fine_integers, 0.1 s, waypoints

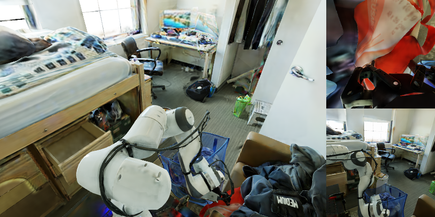R 447 -243 471, 0 -56 -83, 0 83 -56, 89. Camera -141 -230 1526, 66 47 -59, 58 -81 0
44653,-24258,47064,29,30021,-9162,8894

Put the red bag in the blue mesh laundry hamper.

44907,-24594,45509,-3,30180,-8890,8885
